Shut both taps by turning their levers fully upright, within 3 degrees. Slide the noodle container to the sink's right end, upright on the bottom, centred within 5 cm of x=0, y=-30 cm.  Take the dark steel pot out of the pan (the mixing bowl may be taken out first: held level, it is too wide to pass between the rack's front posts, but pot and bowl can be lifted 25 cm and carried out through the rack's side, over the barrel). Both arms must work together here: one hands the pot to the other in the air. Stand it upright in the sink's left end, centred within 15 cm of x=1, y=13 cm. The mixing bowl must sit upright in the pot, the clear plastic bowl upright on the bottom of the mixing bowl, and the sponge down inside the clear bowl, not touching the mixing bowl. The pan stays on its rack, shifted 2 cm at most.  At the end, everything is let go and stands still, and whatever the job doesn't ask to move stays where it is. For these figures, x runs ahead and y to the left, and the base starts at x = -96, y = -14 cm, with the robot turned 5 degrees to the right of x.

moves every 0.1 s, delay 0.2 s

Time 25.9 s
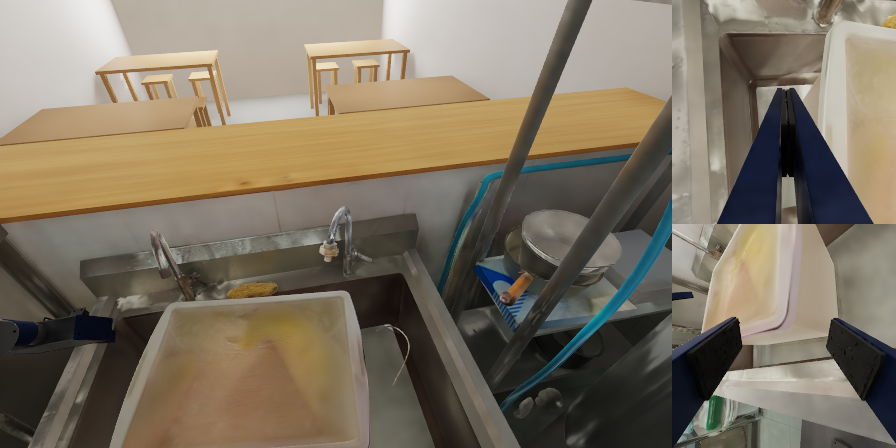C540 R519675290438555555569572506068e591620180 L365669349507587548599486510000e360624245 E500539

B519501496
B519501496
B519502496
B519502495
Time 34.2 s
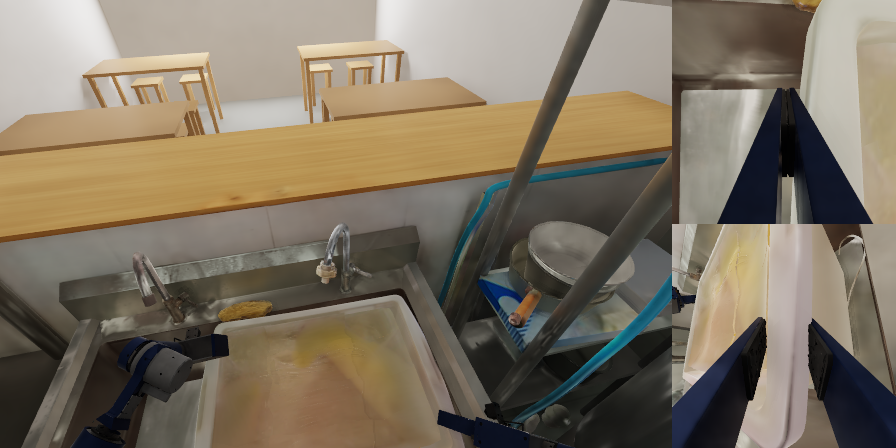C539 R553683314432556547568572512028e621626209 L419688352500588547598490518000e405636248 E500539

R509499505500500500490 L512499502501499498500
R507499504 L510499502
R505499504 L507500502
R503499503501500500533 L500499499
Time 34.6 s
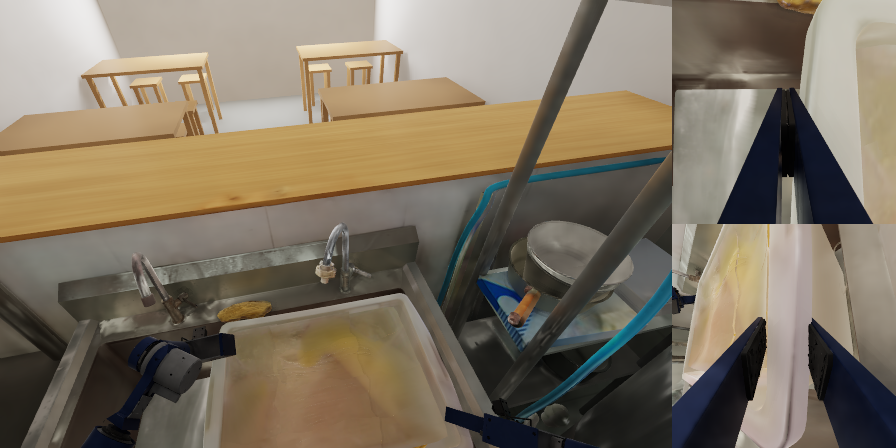C539 R556683315432556547568572512028e622625210 L421688353500588547598490519000e407636248 E500539

R501499503501500500533 L493498497 B501497494
R500500501500500500513 L487494495 B501496493
L481491493
R504496496 L487481493
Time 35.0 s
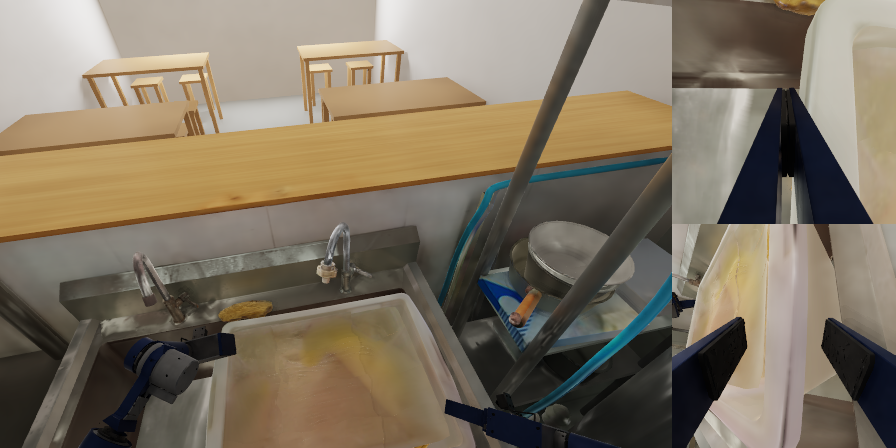C539 R558682318433556549569571513060e624625211 L422687352503588548597487519000e406636247 E500539

R509492493 L493472494
R517487488 L497477497
R523482484 L498485498
R519486486 L499493499
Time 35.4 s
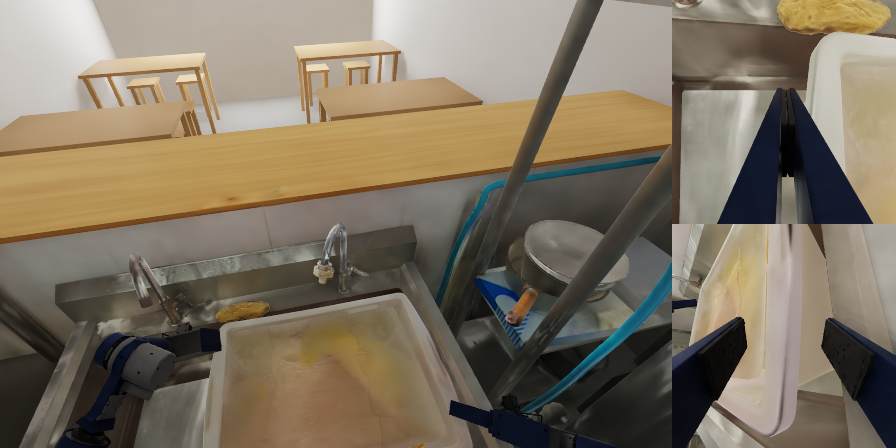C539 R562678315433555549569572513060e626623208 L417676350503587549597486519000e403636247 E500539

R513491490
R506496495
hold
hold
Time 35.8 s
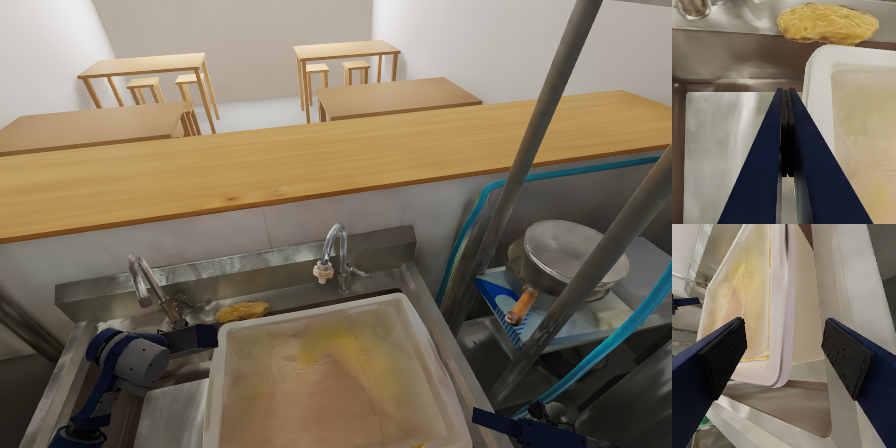C539 R568674311433556549569572513060e630618203 L417674350503587549597486519000e403636248 E500539

hold
R506500500500503498500 L499496498500503501500
R512500501499506497500 L499491497501506501500
R525501502499512495500 L498483494503512501500
R536501503499517492500 L497476491504517502500
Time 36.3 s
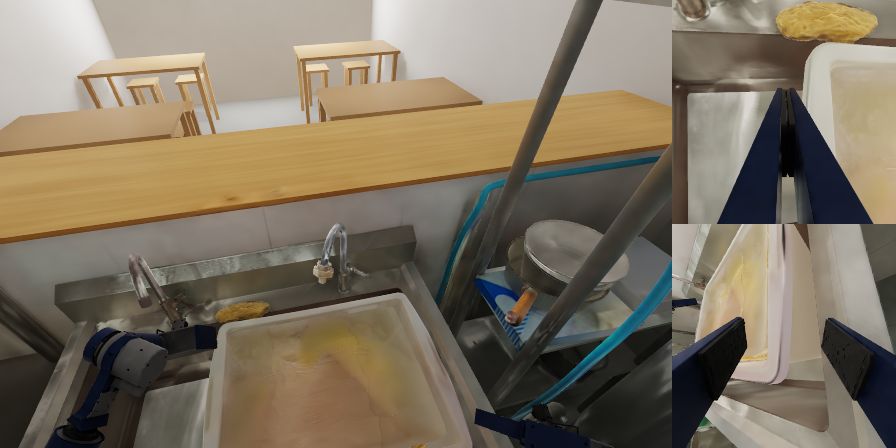C539 R570674311436558551571570509060e630617200 L417672349504587549598487514000e400636248 E500539

R546501502497522490493 L496469488505522503500
R553501503497525488493 L496463486506526503500
R556501503497526487494 L497460485505527503500
R557500503497527487495 L499458485504527503500
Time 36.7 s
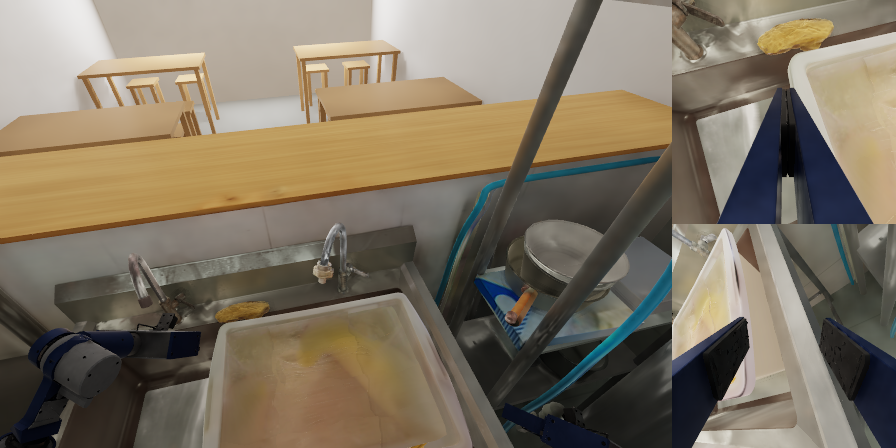C539 R587674312460566563578561486056e625615192 L416661345517584552598490485000e389634248 E500539

R559493505495525489493 L513455484498522501514
R561486507493522491494 L527455483492517499507
R557473510491515496500 L540459488486507498508
R550465512488509501500 L549467490480498497509
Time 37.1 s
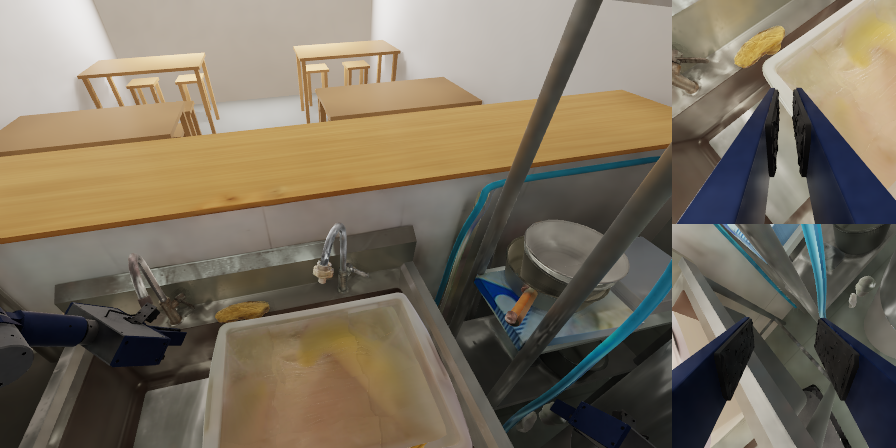C539 R613672313498575566575545451048e611620191 L419643337532585542587491451008e374626259 E500539

R543455515487501506500 L555470493479494497513
R537449516487496510500 L557473493477491497511
R533447517486494511500 L557474493477490496513
R531446517486492512500 L557475493477490496510
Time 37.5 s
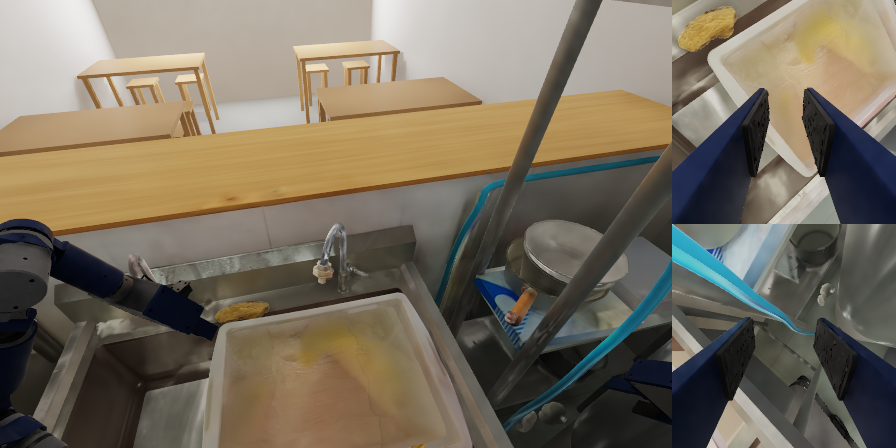C539 R635654317497588548567537436047e632622219 L443628332535593512589471465027e390615291 E500539

R532450526490494510500 L550478493480492497509
R532455534492496507500 L541482494484493497507
R530469545498500501500 L528488496489495498500
R527481554504503496500 L518493497493497499500
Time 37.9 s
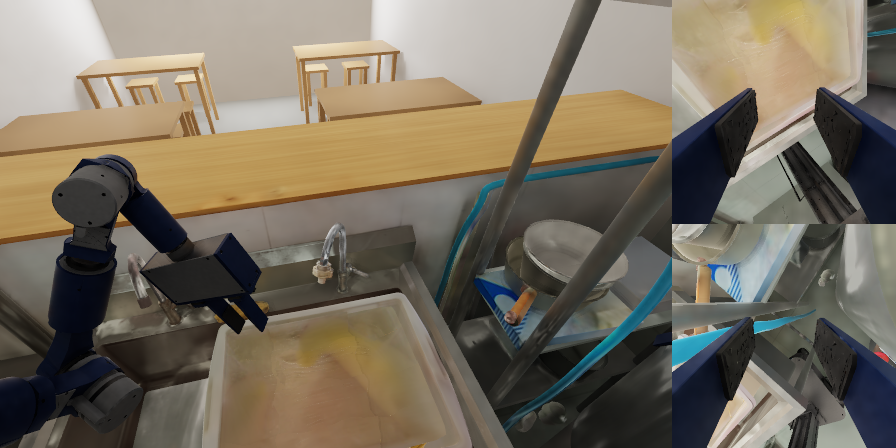C539 R649633328479593531567537435047e655605245 L465619328539591488591460490043e410607303 E500539

R523494558509506492500 L509496499496499500500
R520503560512507488500 L502499500
R515505552511506489500
R512505544509506492500
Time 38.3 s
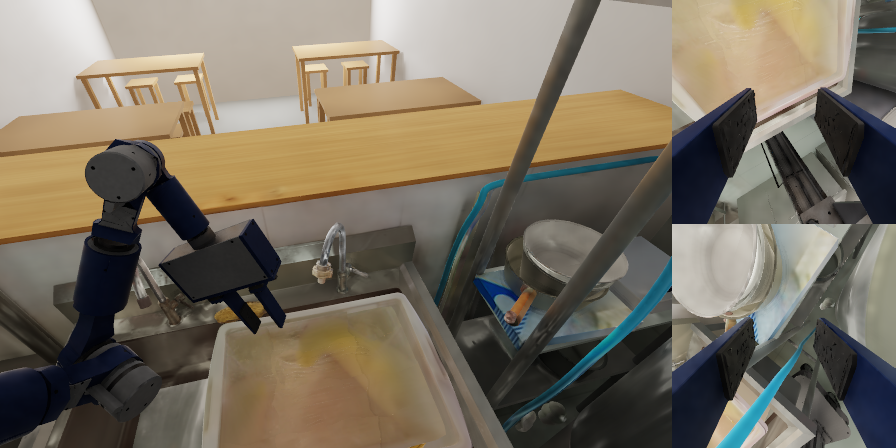C539 R660629349490591541566537435047e661593256 L469617328540590483591459494043e416604305 E500539

R508504530506504494500 Le493500501
R505502518504502496500 Le493500501
R502501509502501499500
R500501502
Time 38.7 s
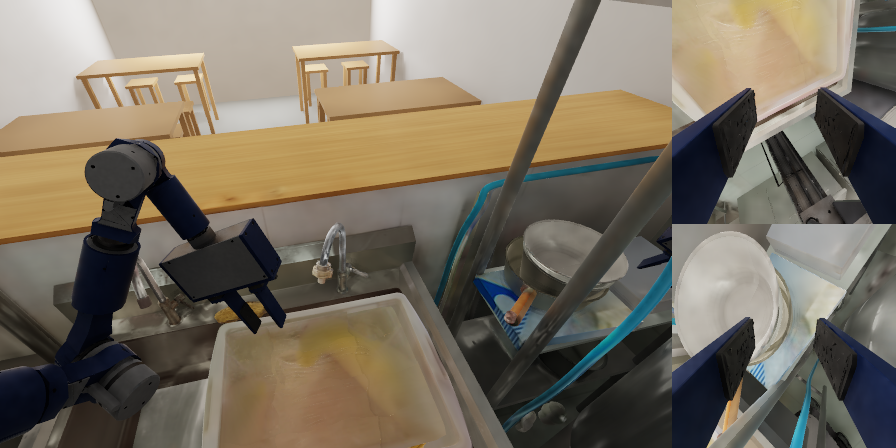C539 R665631365504586551566536434047e658594261 L469617327540590483591458494043e415603305 E500539

hold
hold
R500505503
R499509506
R498519512
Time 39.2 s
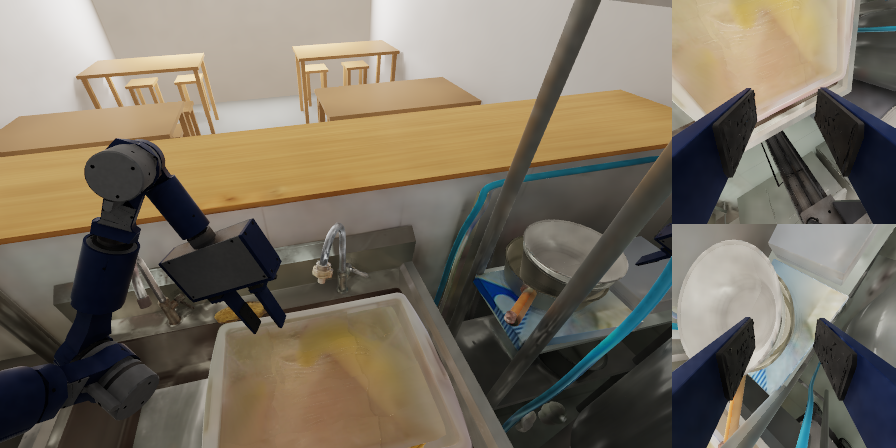C539 R665631367505585552566537434047e658594262 L469617327540590483591458494043e414603305 E500539

R497526518
R497527518
R497526517
R498524516
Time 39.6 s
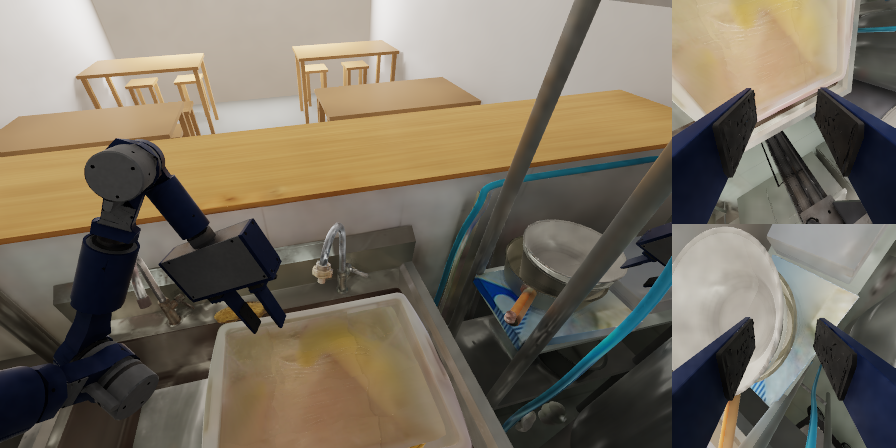C539 R665640373505585552566536434047e654597265 L469617327540590483591458494043e414603305 E500539

R500522515
R500522514
R500522514
R500517511
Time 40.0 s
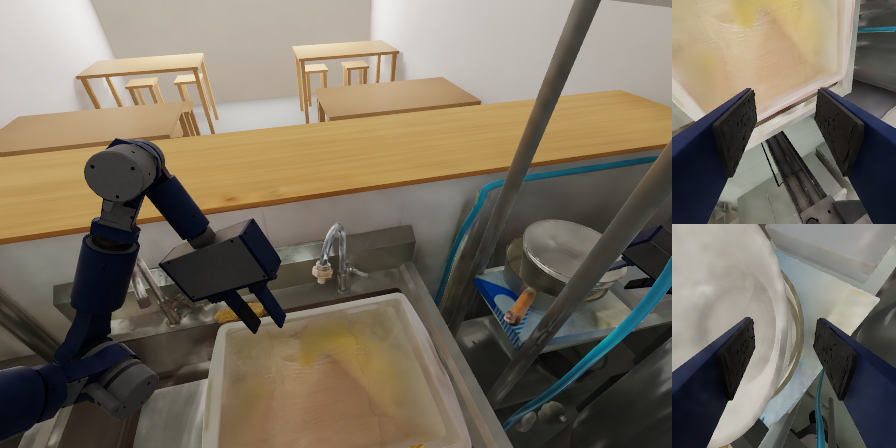C539 R665651379505585552566537434047e649600270 L469617327540590483591458494043e414603305 E500539

R500512508
R500506504501500500460
R499502501500500500460
R500501500500500500478
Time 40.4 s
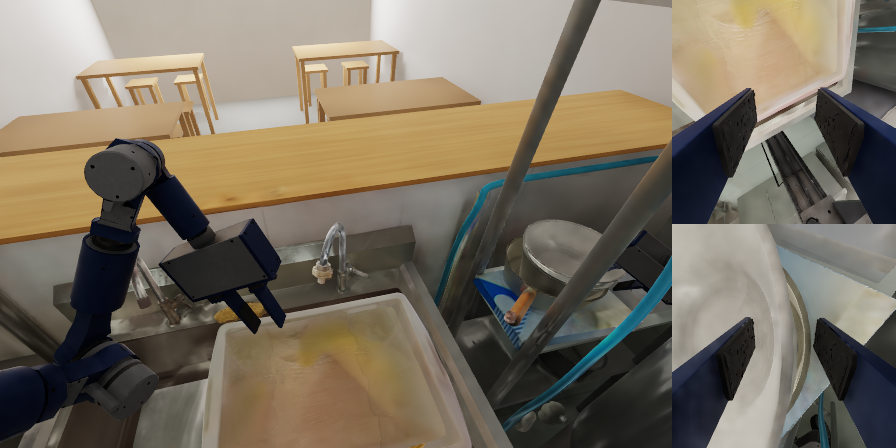C539 R665657384505585552566537434035e646602274 L469617327540590483591458494043e414603305 E500539

R500500500500500500488
R500500500500500500488
R500500500500500500488
hold
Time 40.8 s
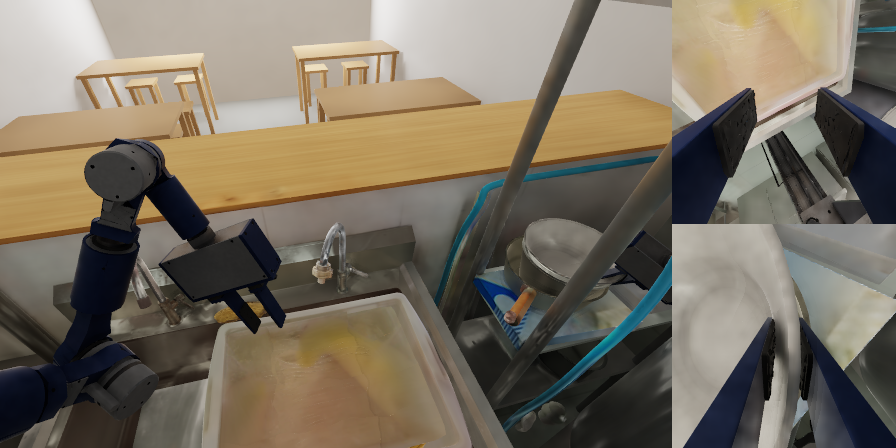C539 R665657384505585552566537434013e646602274 L469617327540590483591458494043e414603305 E500539

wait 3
R500493500
R500486500
R500472500
R501459500
R503447499
R504438498
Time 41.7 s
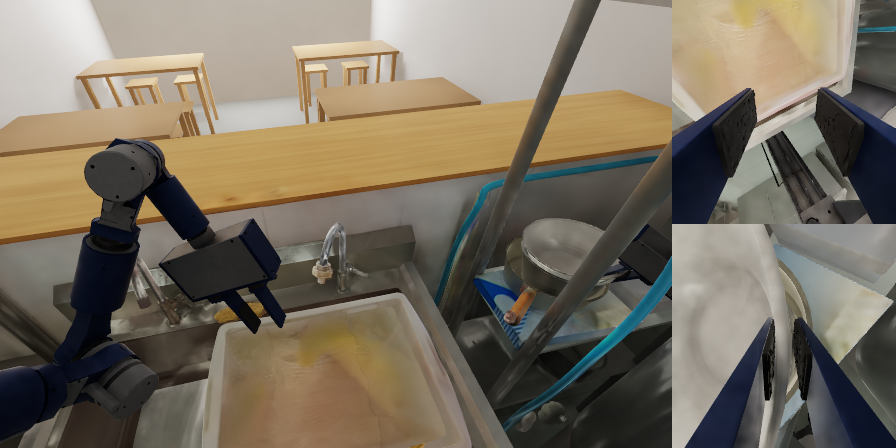C539 R664650382504586550567535434013e647599275 L469617327540590483591458494043e414603305 E500539

R512438489
R519442481
R527451472501499500490
R531456465
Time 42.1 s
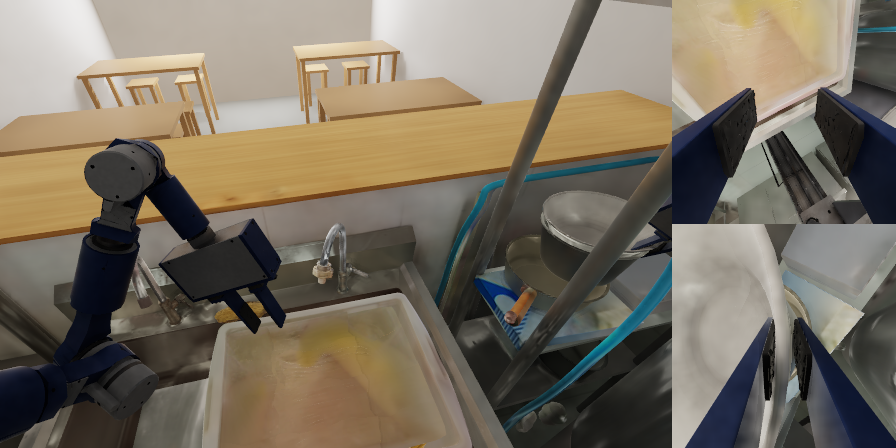C539 R667625379504586551566535434013e653590275 L469617327540590483591458494043e414603305 E500539

R533458463500499500490
R533459463500498500490
R531462459501494500490
R529465455501489500490
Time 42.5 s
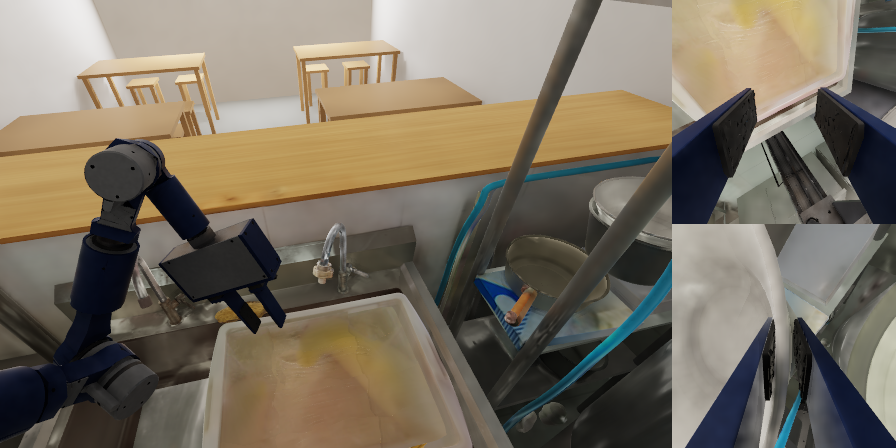C539 R680606363502586551568536436013e662580268 L469617327540590483591458494043e414603305 E500539

R522475452500481500490
R515483450500475500490
R508492455500473501490
R503498460501472501490
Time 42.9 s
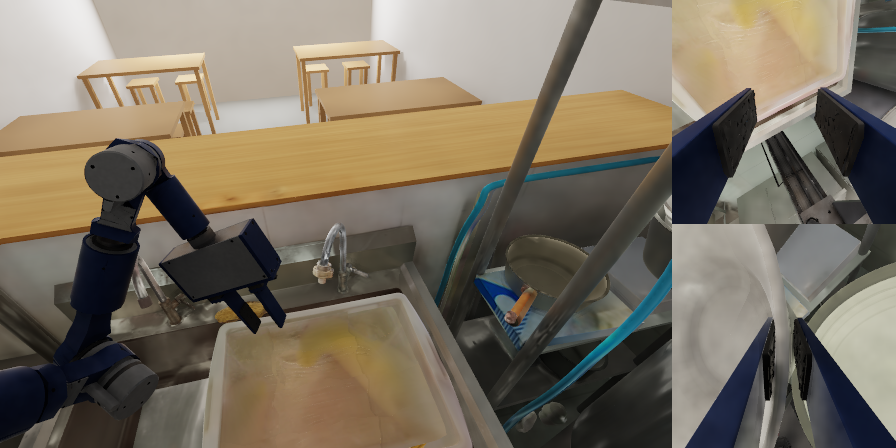C539 R691594343490586550582536455013e667573261 L469617327540590483591458494043e414603305 E500539

R496501462500472501490
R491501464500472501490
R480503467500472501490
R470505470499471500490
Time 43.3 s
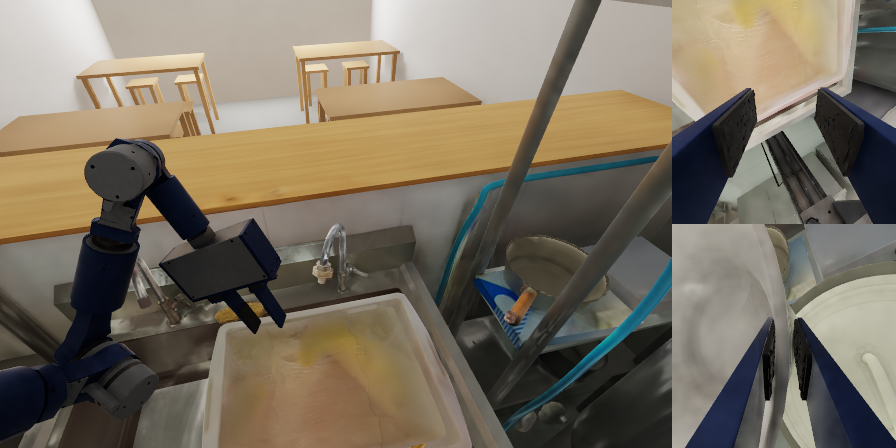C539 R690593323466585540593536501013e669568259 L469617327540590483591458494043e414603305 E500539

R456507475500472500490
R446508479500473501490
R441510484500475501490
R438512488500478501490
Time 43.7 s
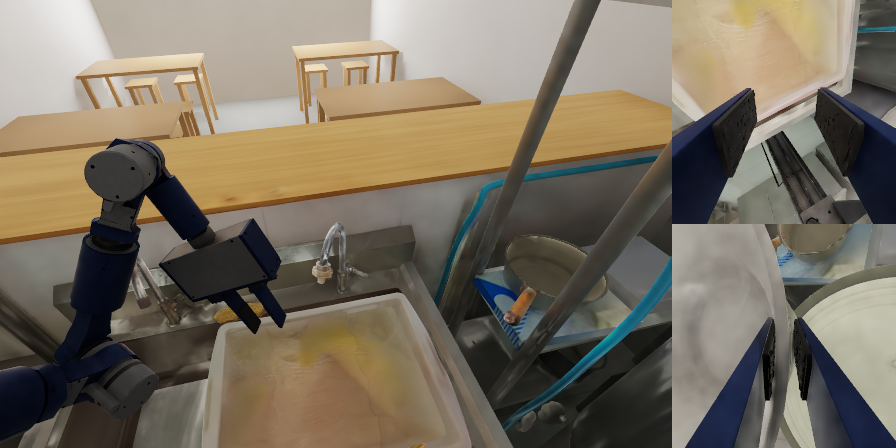C539 R674595313454585524586536536013e668571259 L469617327540590483591458494043e414603305 E500539

R438512491500484500490
R438514494500489500490e489529500
R438516499500494500490e490527496
R439517500
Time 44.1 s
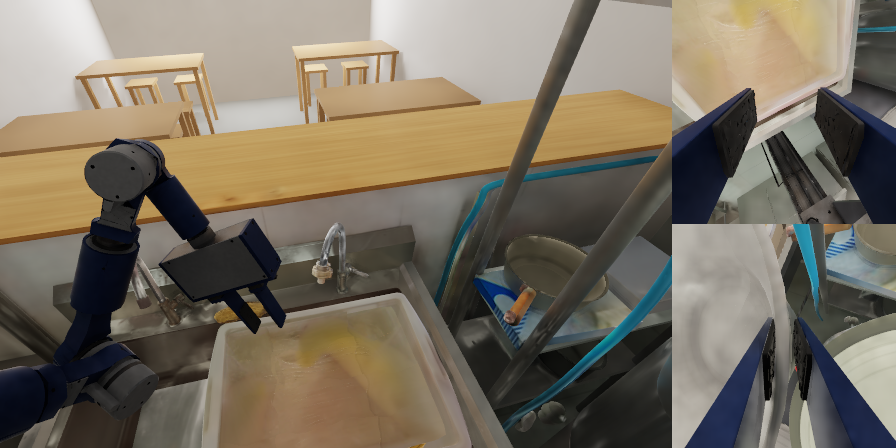C539 R647599309448585509572537559013e663585262 L469617327540590483591458494043e414603305 E500539

R439518504501504501490
R439519507501509501490
R440520508500509500490e487522496
R440520508500509500490e489517495
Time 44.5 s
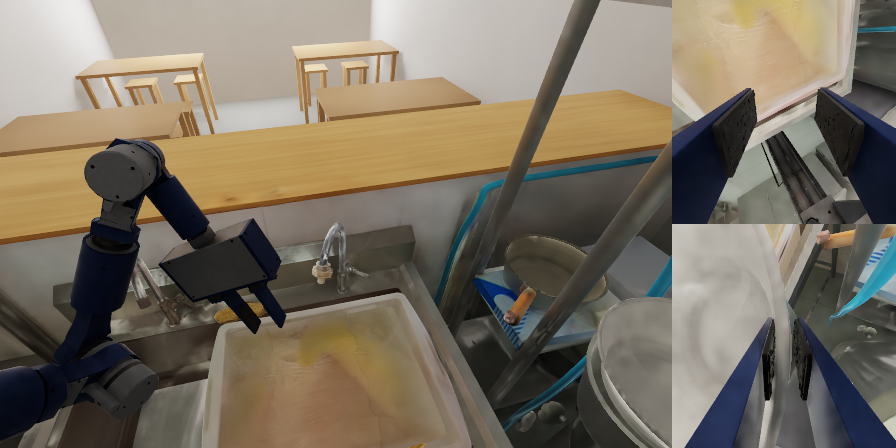C539 R621607310449586510573537557013e656597262 L469617327540590483591458494043e414603305 E500539

R440520507500510500490
R439519508501510501490
R440519508501509501490
R440519508501509501490
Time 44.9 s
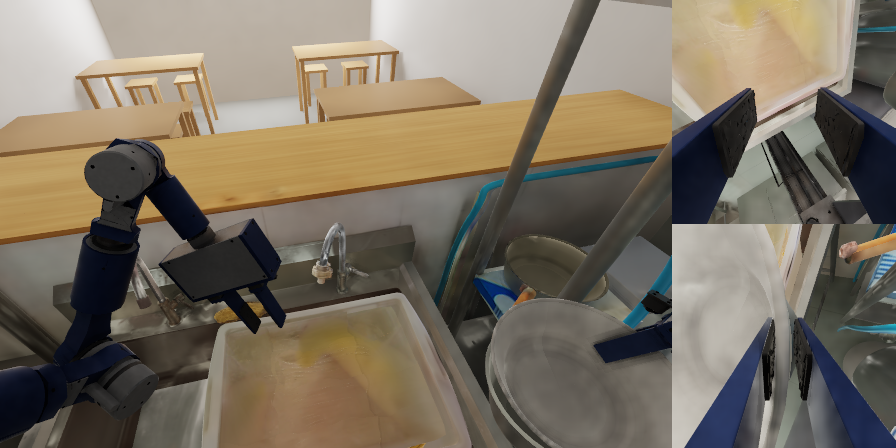C539 R595616314452586517582536545013e649606263 L469617327540590483591458494043e414603305 E500539

R440518508501509500490
R439518508500510500490
R438518508500510501490
R438517508501509501490
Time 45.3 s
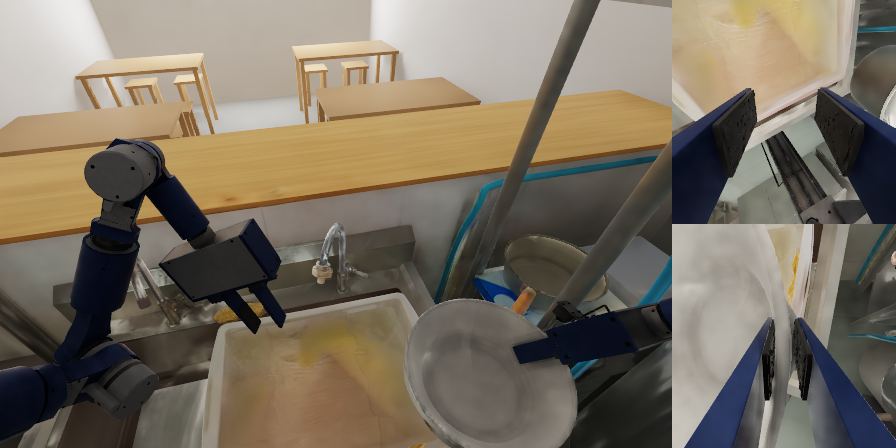C539 R569626318456586525588536532013e637613269 L469617327540590483591458494043e414603305 E500539

R439517508501509501490
R438517508501510501490
R447515507500509501490
R454512505500507501490e461506501
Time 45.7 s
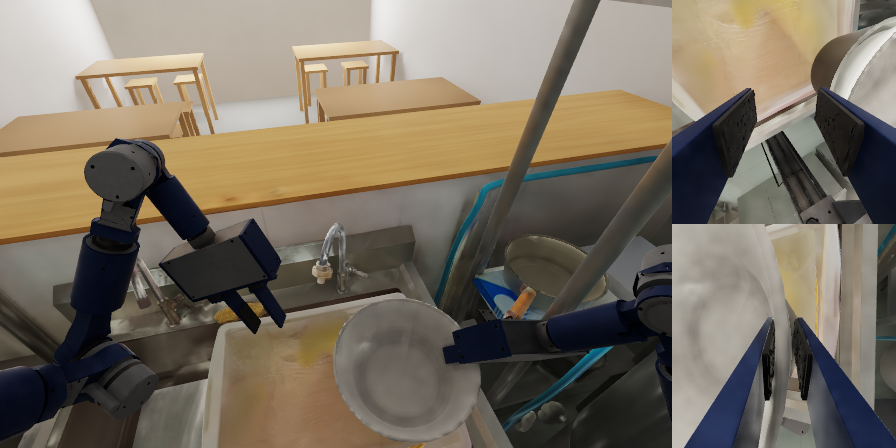C539 R540636323461586533592535517013e613622275 L469617327540590483591458494043e414603305 E500539

R469508504500505501490
R480504503500502501490
R490502502
R497499501
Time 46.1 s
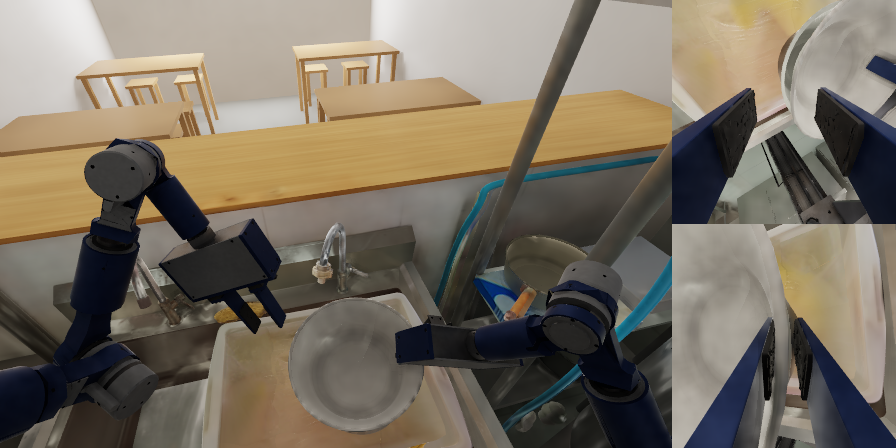C539 R527640325463586535593535510013e600624276 L469617327540590483591458494043e414603305 E500539

hold
hold
L503507498
L505514497
L510525495
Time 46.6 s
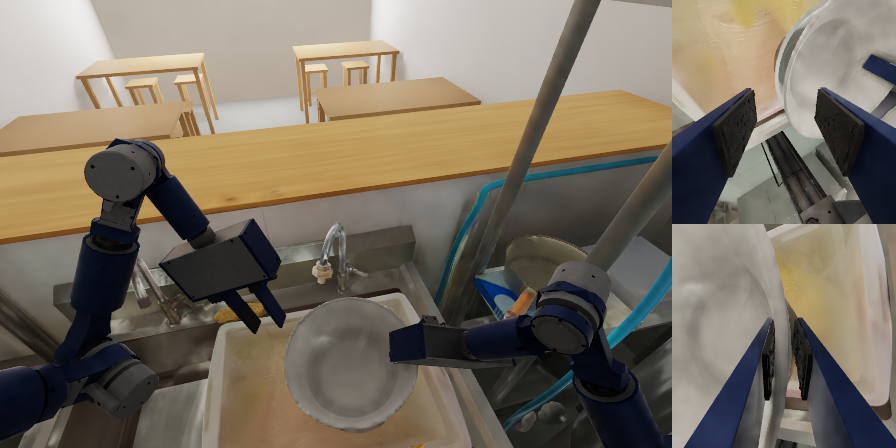C539 R526640325463586536593536510013e599624276 L470617327540590483591458494043e414604305 E500539

L514534494
L513533494
L512530494
L512528495
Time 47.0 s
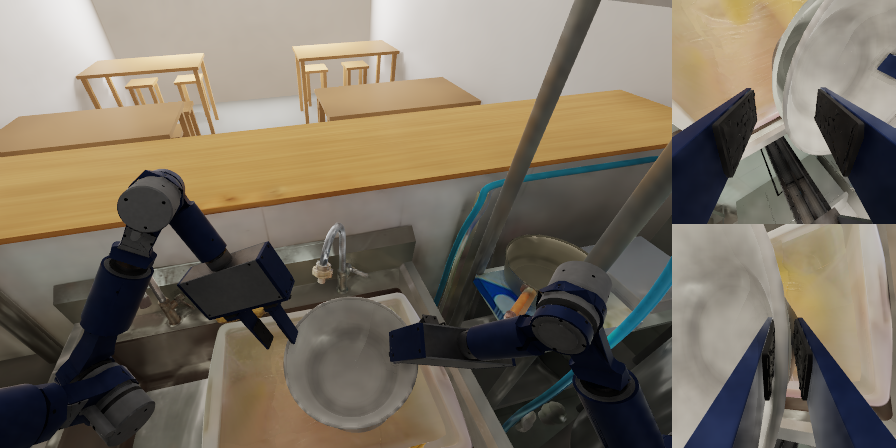C539 R526640325463586536593536510013e599624276 L475630325540590483591458494043e414611299 E500539

L512528495
L509523495
L507517496
L504509498500500499460
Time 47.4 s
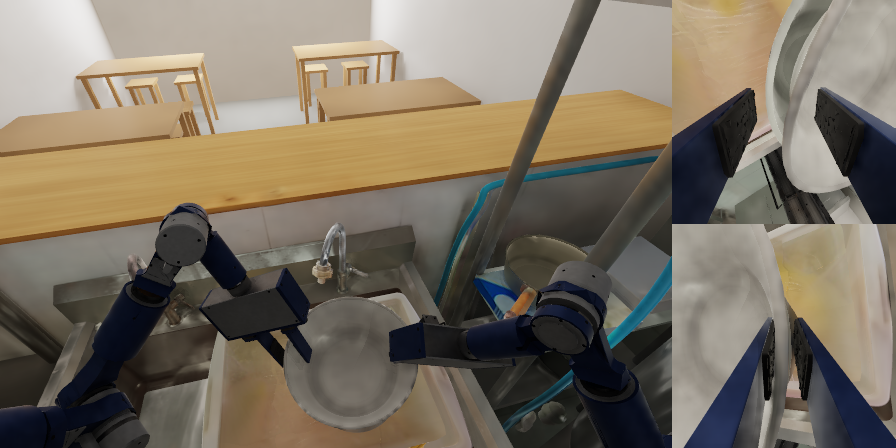C539 R526640325463586536593536510013e599624276 L480641323540590483591458494043e414616295 E500539

L501503500500500500460
L500500501501500500479
L500500500500499500479
L500500500500499500479
